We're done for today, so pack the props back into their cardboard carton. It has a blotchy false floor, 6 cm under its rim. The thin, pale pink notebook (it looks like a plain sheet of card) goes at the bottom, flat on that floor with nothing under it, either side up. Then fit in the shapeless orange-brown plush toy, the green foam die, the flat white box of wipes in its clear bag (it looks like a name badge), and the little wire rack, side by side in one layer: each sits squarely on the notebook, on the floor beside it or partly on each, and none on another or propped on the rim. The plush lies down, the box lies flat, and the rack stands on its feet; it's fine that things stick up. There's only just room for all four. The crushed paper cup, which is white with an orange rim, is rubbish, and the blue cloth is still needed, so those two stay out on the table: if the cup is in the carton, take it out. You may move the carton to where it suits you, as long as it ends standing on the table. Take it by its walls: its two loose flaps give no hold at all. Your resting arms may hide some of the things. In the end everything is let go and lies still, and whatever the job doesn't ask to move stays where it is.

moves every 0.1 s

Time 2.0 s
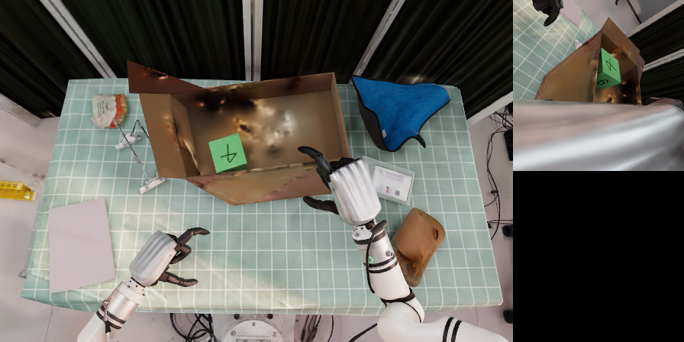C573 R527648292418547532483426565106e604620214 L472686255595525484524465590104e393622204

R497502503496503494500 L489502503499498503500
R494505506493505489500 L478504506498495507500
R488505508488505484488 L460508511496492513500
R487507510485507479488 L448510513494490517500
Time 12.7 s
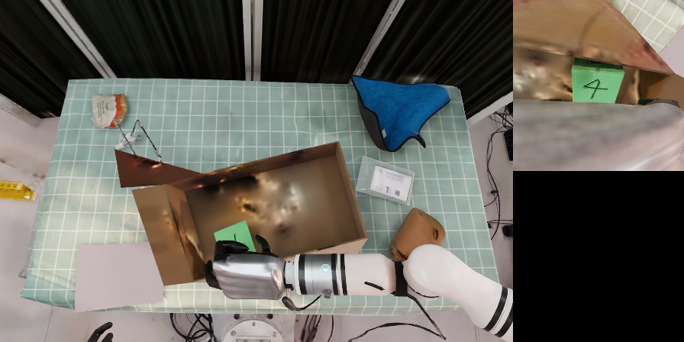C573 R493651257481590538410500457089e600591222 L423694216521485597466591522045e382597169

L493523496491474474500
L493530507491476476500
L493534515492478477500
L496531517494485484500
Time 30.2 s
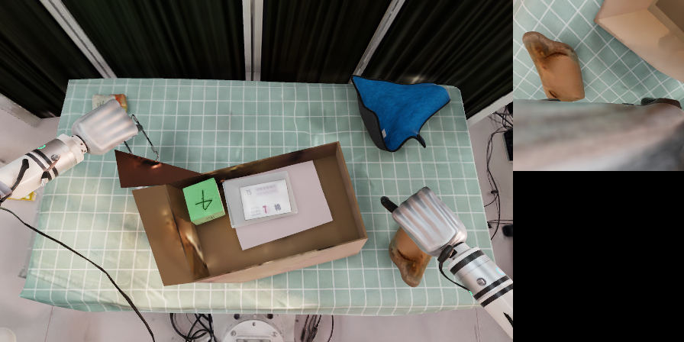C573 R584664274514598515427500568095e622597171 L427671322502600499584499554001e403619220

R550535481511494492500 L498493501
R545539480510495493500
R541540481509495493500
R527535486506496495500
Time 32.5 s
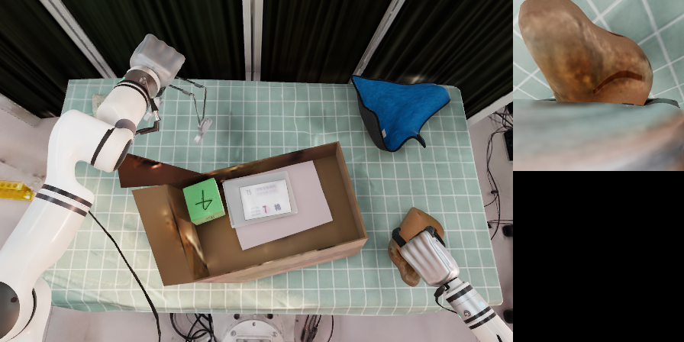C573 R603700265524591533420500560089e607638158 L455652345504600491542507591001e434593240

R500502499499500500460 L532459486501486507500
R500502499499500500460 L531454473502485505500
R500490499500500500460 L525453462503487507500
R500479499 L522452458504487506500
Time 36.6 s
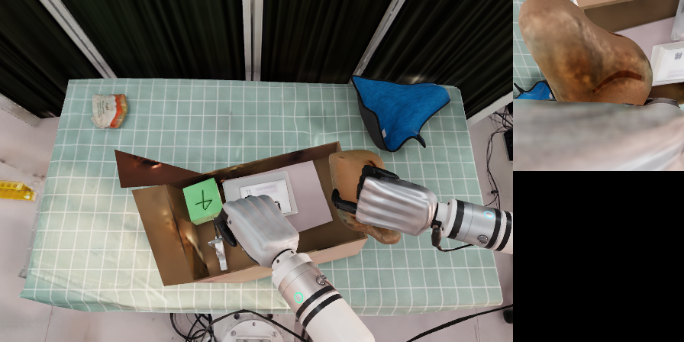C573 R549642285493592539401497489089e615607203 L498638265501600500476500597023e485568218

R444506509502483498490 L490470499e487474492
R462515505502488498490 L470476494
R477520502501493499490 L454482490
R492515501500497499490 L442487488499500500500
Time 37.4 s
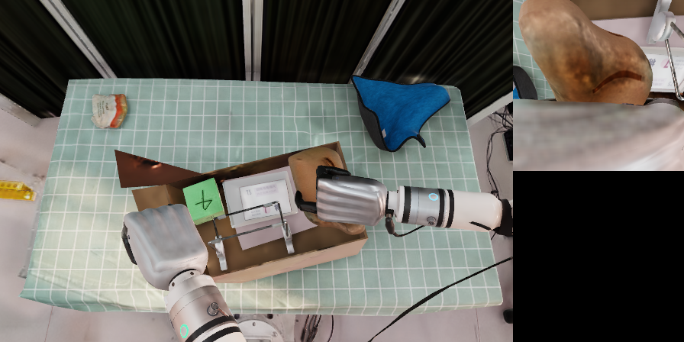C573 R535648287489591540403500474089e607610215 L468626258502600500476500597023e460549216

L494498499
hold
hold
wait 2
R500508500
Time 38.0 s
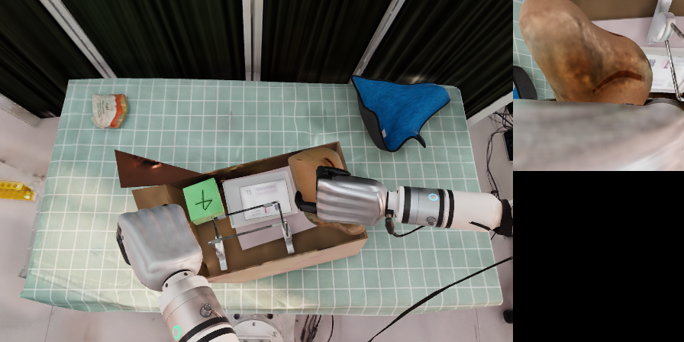C573 R535648287489591540404500474089e607610215 L467625258502600500477500597023e459548215

R501517499
R502525498
R502527499
R501524499
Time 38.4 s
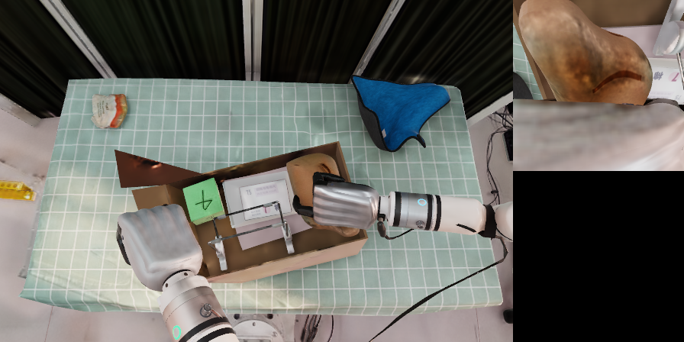C573 R535657287489591540404500473089e606615214 L467625258502600500477500597023e459548215

R501521499
R501517499
R501514499
R501507499499501500515
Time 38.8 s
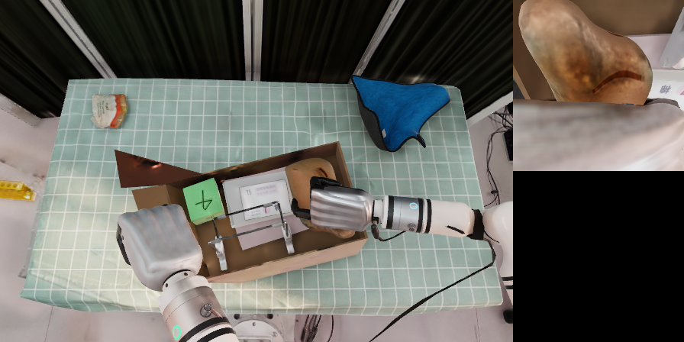C573 R535663286489591540404500474089e605618214 L467625258502600500477500597023e459548215

R501503499499501500515
R501501500500501500514
hold
hold
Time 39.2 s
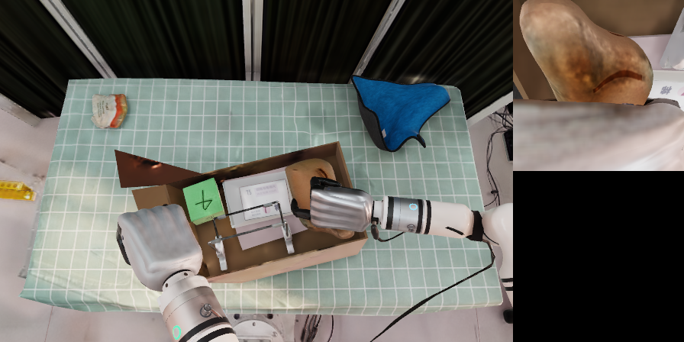C573 R536663286489591540403500474090e606618214 L467625258502600500477500597023e459548215

hold
R500489500
R500477501
R499467503
R498463503
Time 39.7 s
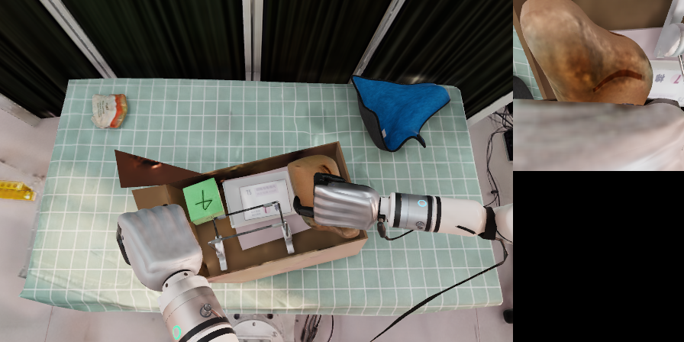C573 R536657286490592539403500475090e607615214 L467625258502600500477500597023e459548215

R501465492
R505468481
R512472464
R516472454
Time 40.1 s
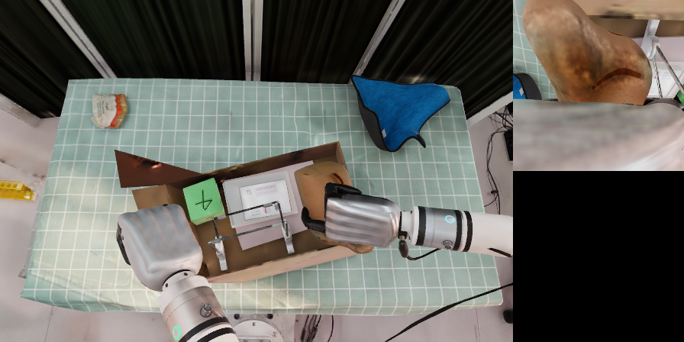C573 R538643276490591539403500474090e614607205 L467625258502600500477500597023e459548215

R514478459
R511482471
R506490486
R502496496
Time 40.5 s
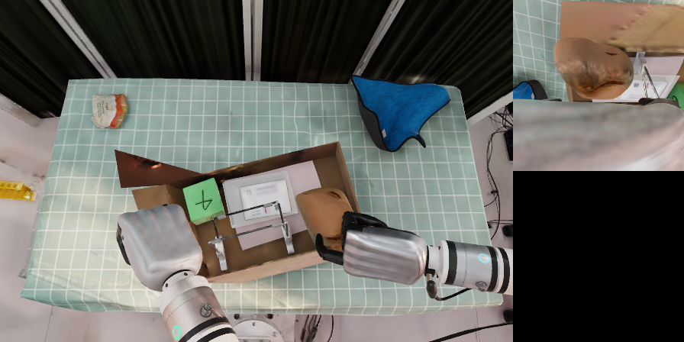C573 R542638266490591540403500475090e619604195 L467625258502600500477500597023e459548215

hold
hold
R500500500
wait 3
R498505505493500499505
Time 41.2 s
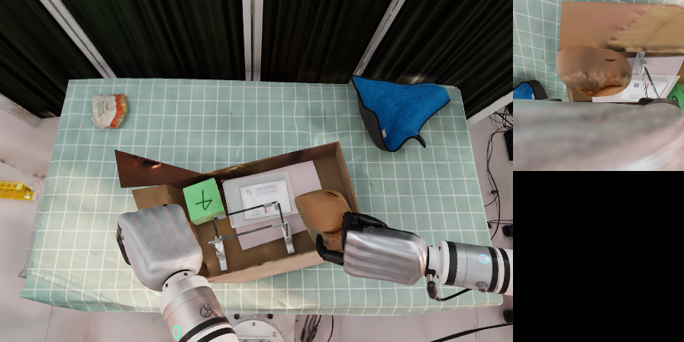C573 R542638266490592538403500475091e618603196 L467625258502600500477500597023e459548215

R497511511487500498505
R495516517481500497507
R493520518477500496506
R493524515482500497506
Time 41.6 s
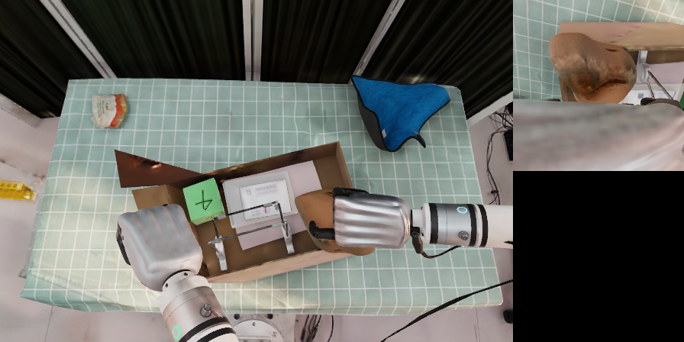C573 R541643272493599515403497477094e612601210 L467625258502600500477500597023e459548215

R494527510488499498505
R498527504493499498500
R498524501
R499519499
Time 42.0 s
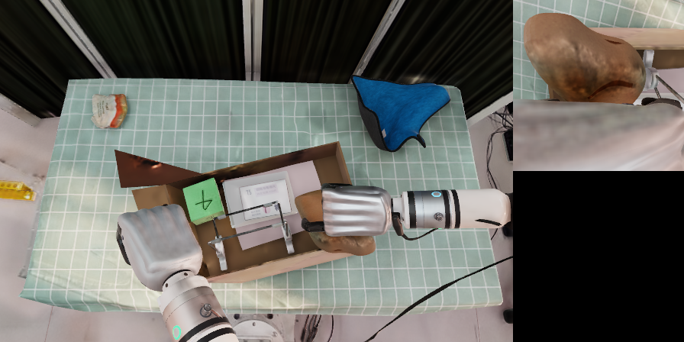C573 R539654275495600505403496476096e606604217 L467625258502600500477500597023e459548215

R500515499
R501509500500500500460
R501504500500500500460
R501502499499500500460
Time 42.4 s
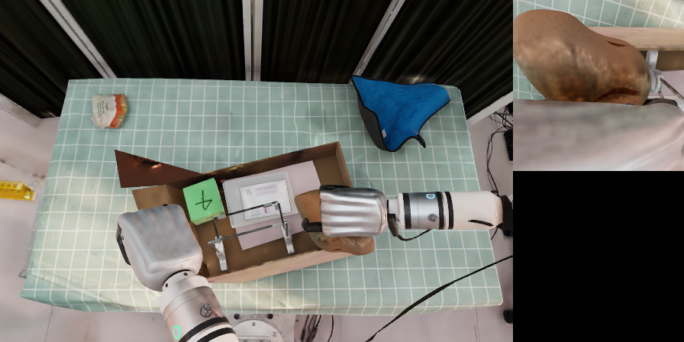C573 R539656275495600505403496477086e606606217 L467625258502600500477500597023e459548215

R501502499499500500460
R501501499500500500460
R499496503504500500490
R498491508508500501490
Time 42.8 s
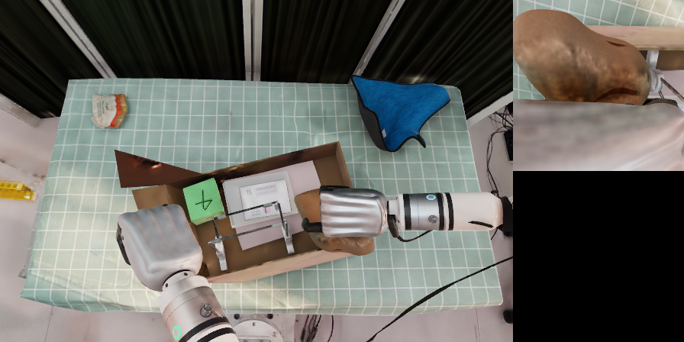C573 R539656276494600508403497476086e606607216 L467625258502600500477500597023e459548215

R497492513514500503490
R496496515518500504490
R495499514519500504490
R495499514519501505490
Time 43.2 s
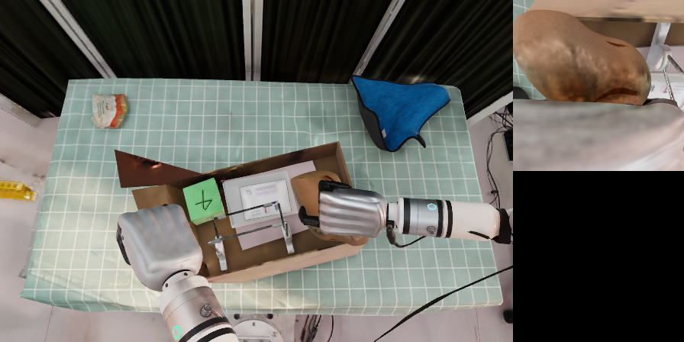C573 R537654281490594533403499474086e609612212 L467625258502600500477500597024e459548215

R496501511518501505490
R498503509518500504490
R498504506516500504490
R499505504514501504490
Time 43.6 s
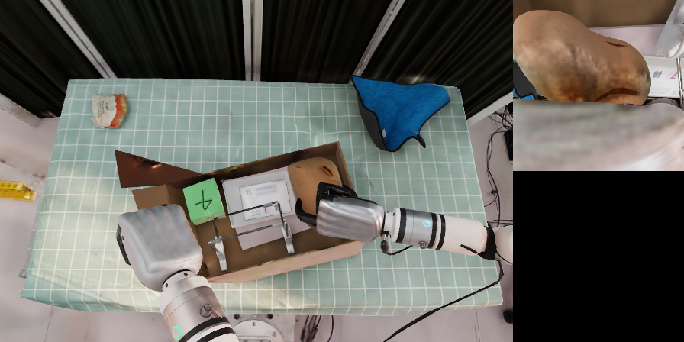C573 R536655285485582556404500474086e610621206 L467625258502600500477500597024e459548215

R500504502508501503490
hold
R500498501
hold
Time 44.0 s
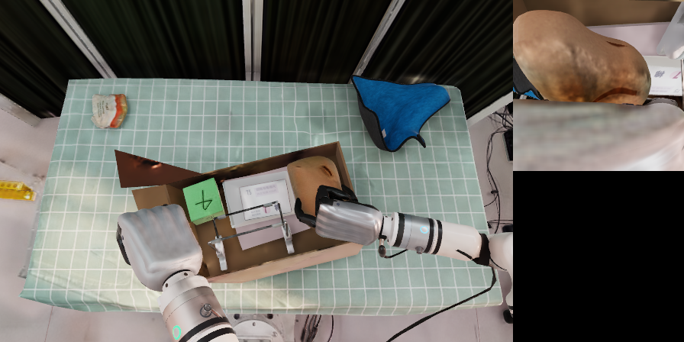C573 R536656285484579559403500474086e610624204 L467625258502600500477500597024e459548215

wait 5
R500507499
R500514499
R501517499
R500515498
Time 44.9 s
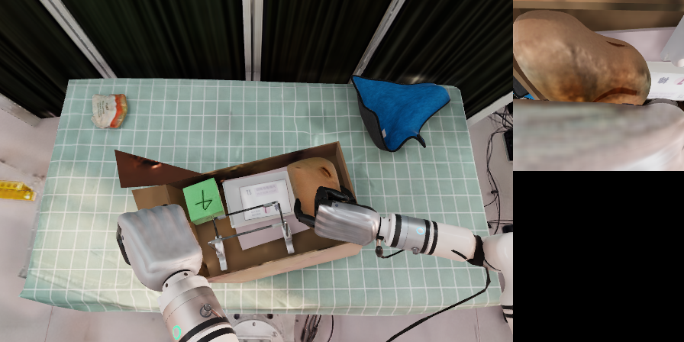C573 R536660285484578560403499475086e609626204 L467625258502600500477500597024e459548215

R500509498499499499525
R500504499499499499525
R500502499500500499519
R500502499500500500505
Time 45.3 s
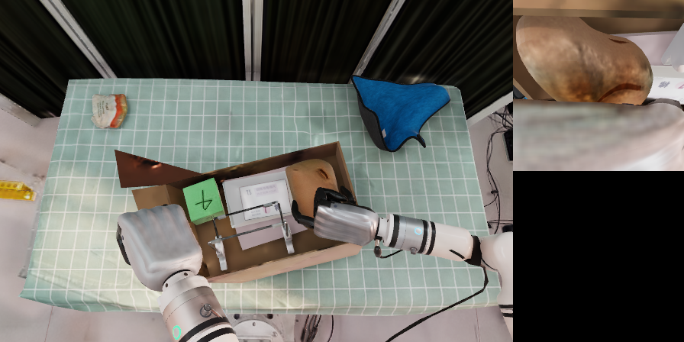C573 R536661285484578560403500474096e609627204 L467625258502600500477500597024e459548215

R500502499
R500502499
hold
R499493499
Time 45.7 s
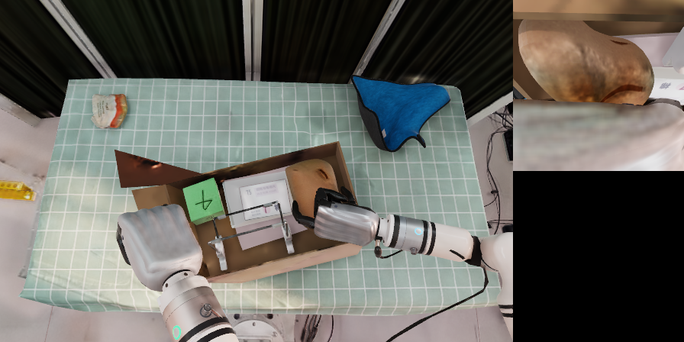C573 R536661285484579559403500474096e609626204 L467625258502600500477500597024e459548215

R499484499
R500477501
R501474502
R501468502
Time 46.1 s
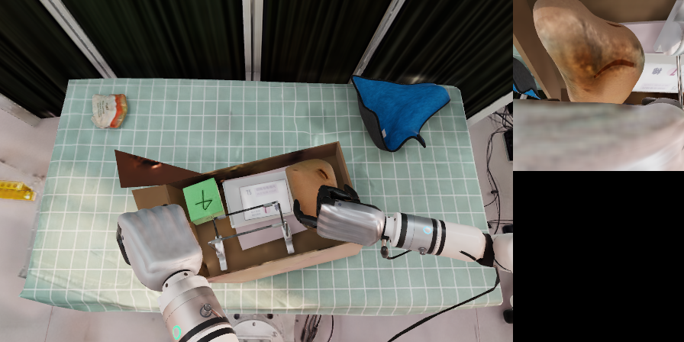C573 R536653284484579559403500474096e611622204 L467625258502600500477500597024e459548215

R500463502
R500465502
R500471501
R500484501
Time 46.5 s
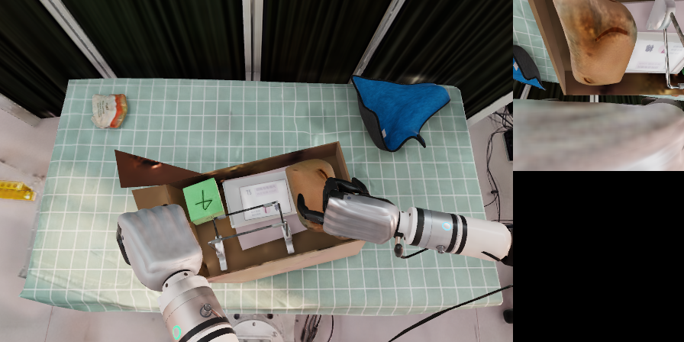C573 R536641284484579559403500474096e613616204 L467625258502600500477500597024e459548215

R500493501
hold
hold
hold
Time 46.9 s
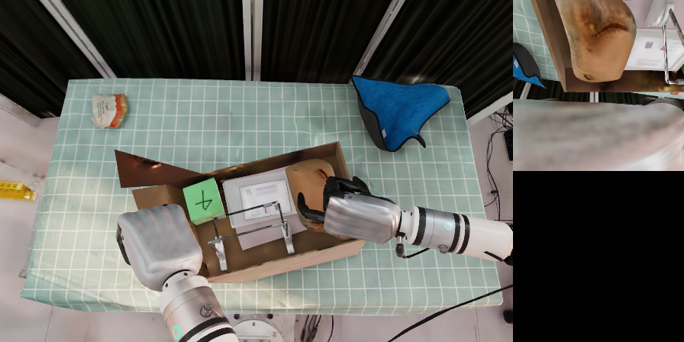C573 R536640284484579559403500474096e613615204 L467625258502600500477500597024e459548215

hold
hold
hold
hold
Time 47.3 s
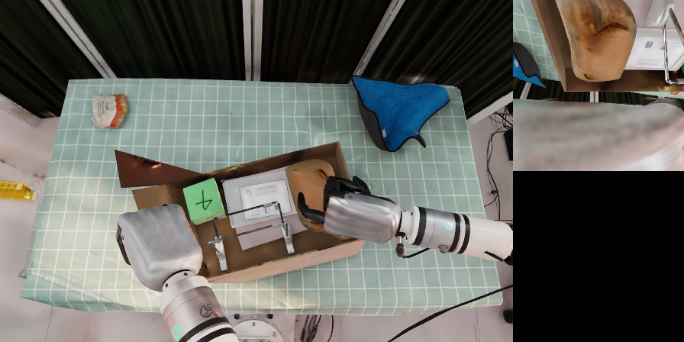C573 R536640284484579560403500474096e613615204 L467625258502600500477500597024e459548215

hold
hold
hold
hold
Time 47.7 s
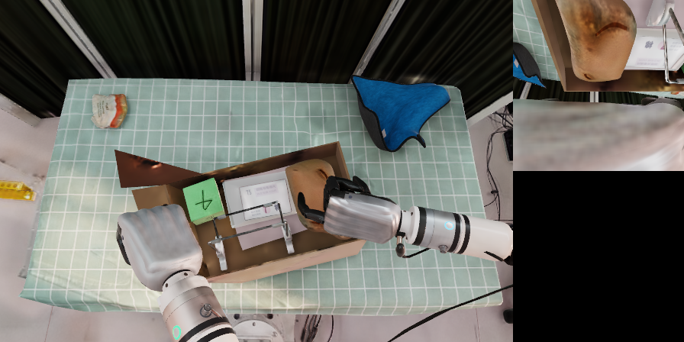C573 R536640285484579560403500474096e613615204 L467625258502600500477500597024e459548215

done
